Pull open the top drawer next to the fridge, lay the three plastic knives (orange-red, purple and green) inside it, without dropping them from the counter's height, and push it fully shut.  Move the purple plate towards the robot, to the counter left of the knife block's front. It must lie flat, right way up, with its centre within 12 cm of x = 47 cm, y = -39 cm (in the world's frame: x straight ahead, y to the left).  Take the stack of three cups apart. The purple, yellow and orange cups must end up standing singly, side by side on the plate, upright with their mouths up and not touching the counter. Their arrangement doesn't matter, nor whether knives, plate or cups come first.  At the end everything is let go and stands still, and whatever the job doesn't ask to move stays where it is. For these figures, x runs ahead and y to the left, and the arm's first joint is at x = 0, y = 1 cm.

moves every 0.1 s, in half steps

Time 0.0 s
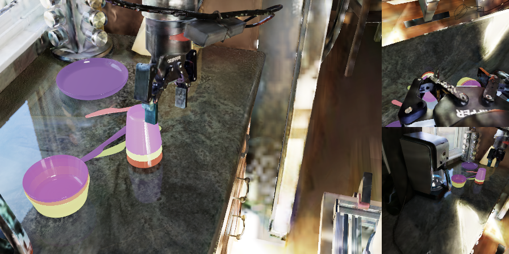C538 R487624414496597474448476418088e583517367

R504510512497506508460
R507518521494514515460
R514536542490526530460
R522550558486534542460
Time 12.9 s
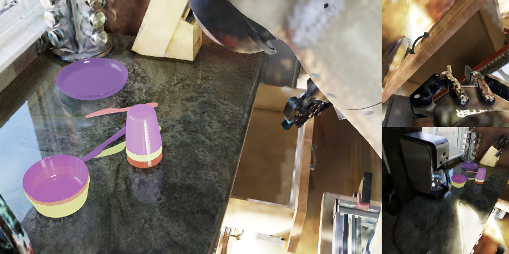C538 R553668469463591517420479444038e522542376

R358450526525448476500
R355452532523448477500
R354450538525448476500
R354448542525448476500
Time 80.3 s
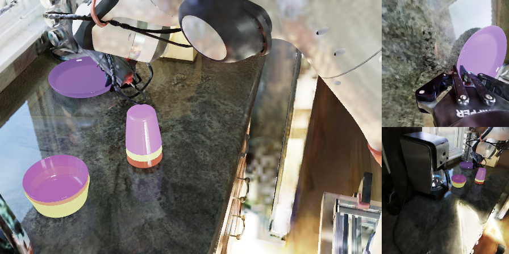C538 R447665503464590526427456553010e518555395

R504502497500500500488
R505504495500500498494
R506504497500500498495
R506504497500500498495
R506504497
R506504497
R506504497
R506504497
R514486488
R525470478
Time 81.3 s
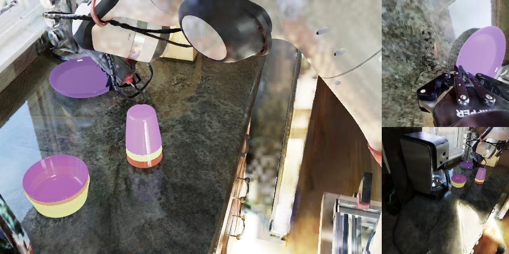C538 R447665503465590526427456553006e518554394

R561454461500498498495
R595440444
R624444434498494500495
R641448426498490502495
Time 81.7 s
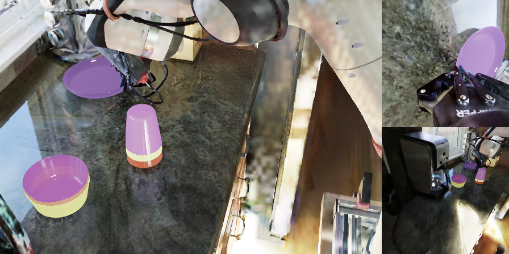C538 R459662499467591526426458553006e523547392

R649456423499488504495
R649462421499490506495
R645466421501490508495
R641466422501490508495
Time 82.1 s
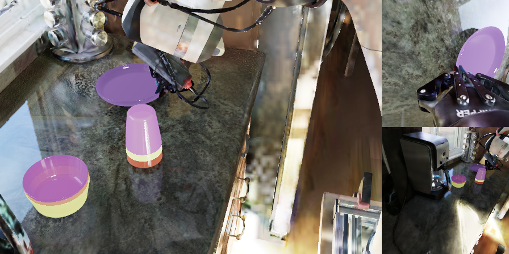C538 R482662491468592524424460551006e535535389

R637468422501490510495
R635466423501490510495
R629468428503490510495
R624468430503490510495
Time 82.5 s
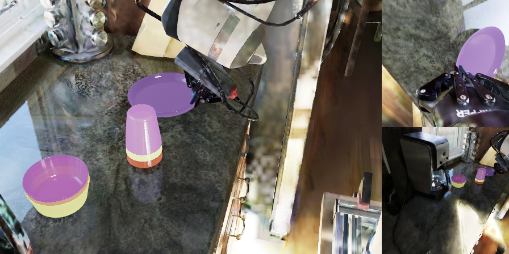C538 R503663481467592522422461549006e547527387

R593484445503492510495
R565500459503494510495
R533510477505496507495
R511518490505498505495
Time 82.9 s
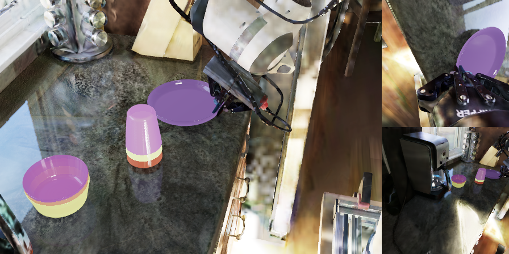C538 R513664475464591521422458547006e555524385

R500512498
R500510502
R501508504
R501506504
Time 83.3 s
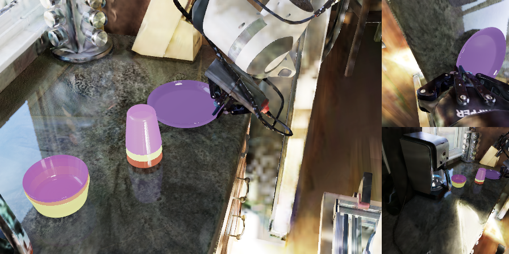C538 R513665474463590522423457547006e554524385

R501506506
R501506506
R501504506
R501504506
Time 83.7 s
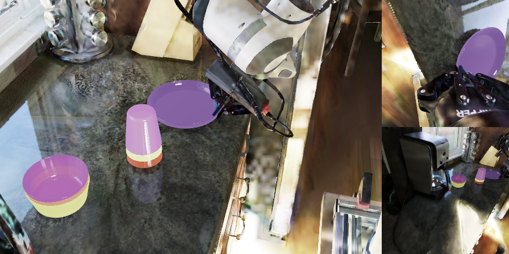C538 R513665474463590522423457546006e554524386

R501504506
R508486501500500500540
R514466498500500500540
R497444480489498506540
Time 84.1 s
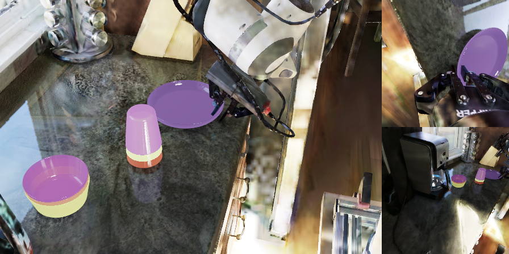C538 R514665473464591521421458546024e555524385

R477420465478498515540
R437422450461496528540
R409434438450496535540
R403448441442494534540
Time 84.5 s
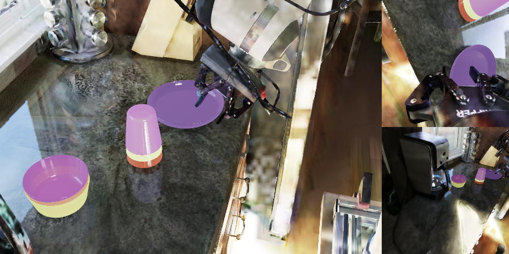C538 R505659465454589502424460551063e560522384

R407458454439492529531
R419460471436492521521
R431462483435490513511
R444462492434488507500
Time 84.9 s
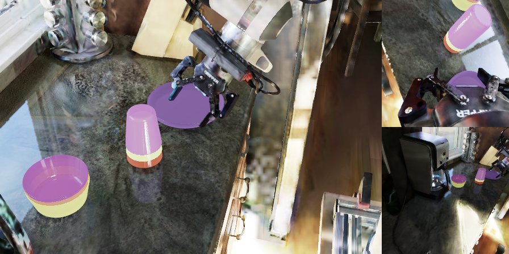C538 R492653456443577472427467559088e556524388

R453462496436486503500
R460460500435486499500
R464460499435484497500
R467462498439484496500
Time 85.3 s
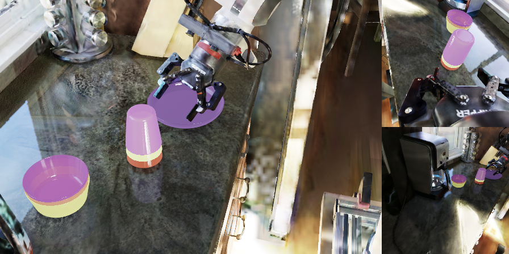C538 R485648453442561445424483562088e548532397

R470464500443484496500
R477472505455486496500
R481474509467490495500
R486478514479494495500
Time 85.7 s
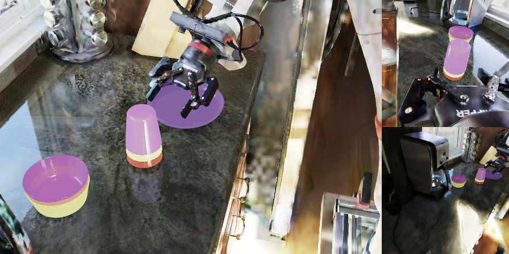C538 R482646451447547430419497559088e542540406

R490478514487498496500
R492476513494500497500
R494474513
R496474513
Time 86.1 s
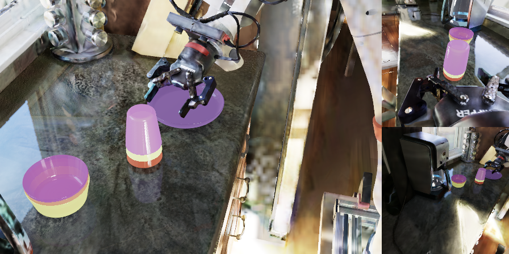C538 R482646451448546428419499558088e541543408

R495476511
R497480510
R499486506
R500494502
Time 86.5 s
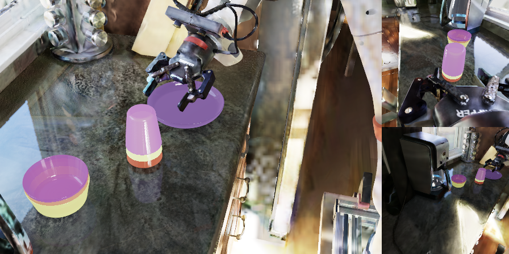C538 R481643453448545428419500559088e542543408

hold
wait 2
R494508485
R484516472
R469528452
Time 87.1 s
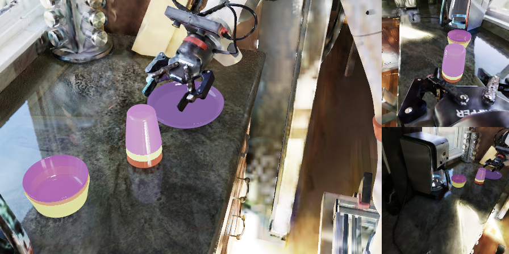C538 R480643451448545427419501558088e541543408

R457540435
R454546434
R457546435
R467536448
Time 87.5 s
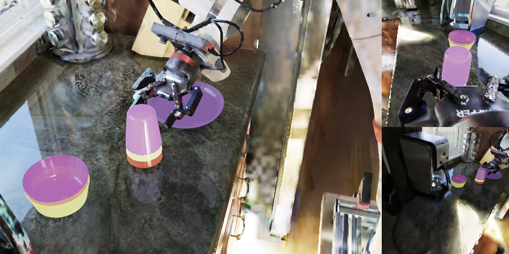C538 R474649443449544426418502557088e538543406

R476528461506502501500
R487518476506502501500
R494510487506504503500
R499506494506504503500
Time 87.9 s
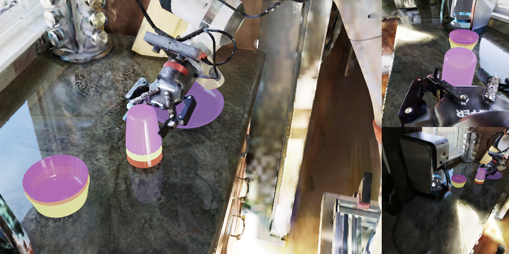C538 R471651439450544425418503557088e537543405

R499506496506504503500
R501504496506502503500
R499504496506502503500
R501502494506502503500
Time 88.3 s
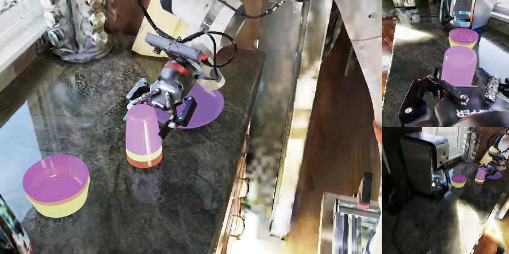C538 R472652439449545427418502558088e537542404

R499500494
R499498494
R499498496
hold
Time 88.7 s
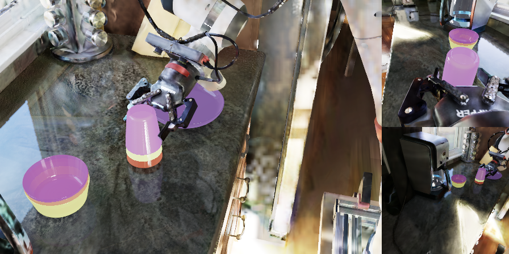C538 R472651438448545428419500558088e538541403

hold
hold
hold
hold
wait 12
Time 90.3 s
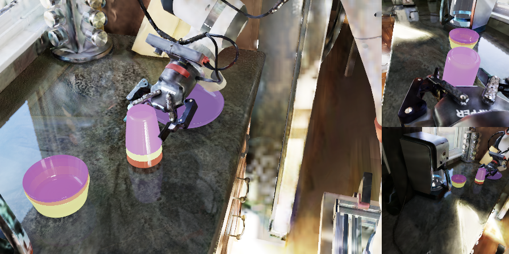C538 R472652438448545428419500558088e538541403

R499498504
R499498504
hold
hold
hold
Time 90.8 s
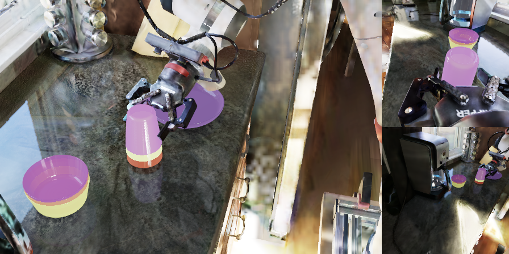C538 R471652439448546428419500558088e538541403

hold
hold
R502498500498500500460
R502498500498500500460
R500498500498500500460
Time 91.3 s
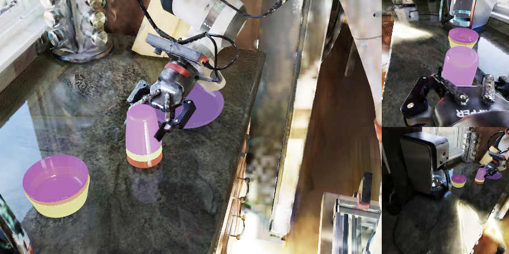C538 R471652439448546428419500558073e538541403

R500498498498500500460
R500498498498500500460
R500498498498500500460
R500498498498500500460
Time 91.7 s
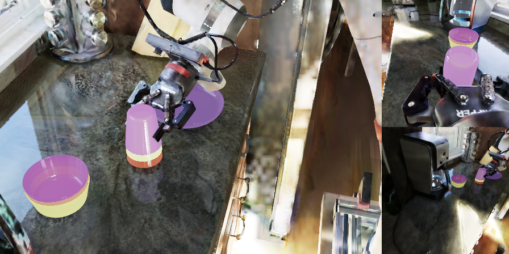C538 R472652439448545428419500558070e538541404

hold
hold
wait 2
R500496500509500493490
R500494502518500485490
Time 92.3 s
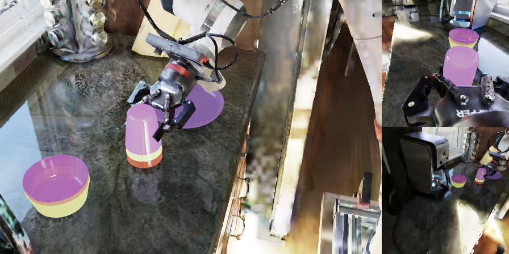C538 R471652439448546428419500558070e538541403

R500492500533500475490
R503488494546500467490
R506486487553500462490
R511488480557500460490
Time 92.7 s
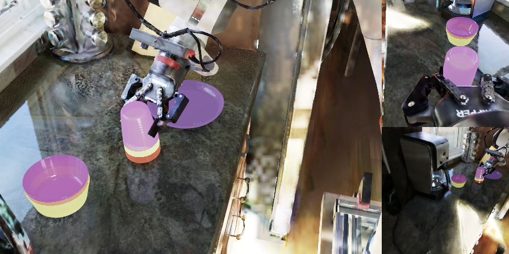C538 R469651441456565438419501558070e539535395

R519492479559500459490
R523496479559500459490
R526500482559500459490
R528504484557500462490
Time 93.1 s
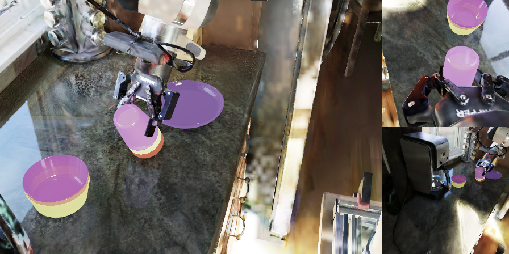C538 R469651439473587459419502558070e545528384

R526510486558500464490
R527512488558500464490
R525518490558498464490
R523520493558498464490
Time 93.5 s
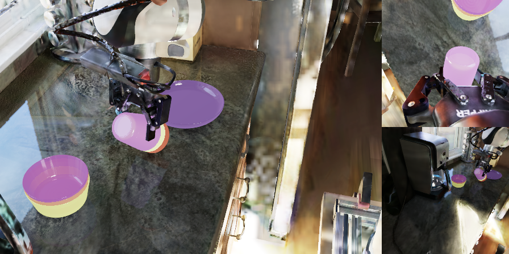C538 R470653439492599485420503559070e547525378

R519524493556496466490
R516526496556496468490
R512528496556496468490
R508530501556496468490
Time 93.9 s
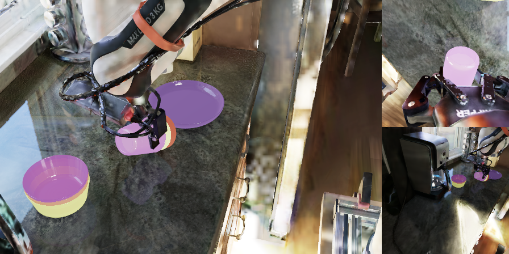C538 R473656439513598512420503560070e545525373

R502530502552494470490
R498530502546494471490
R497524505539494474490
R497516508533494477490
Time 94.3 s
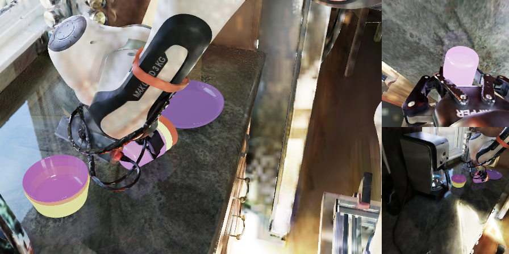C538 R473661438526591533420501561070e538528369

R497508510529494480490
R500508512528494482490
R499504510518494487490
R497502506513494490490
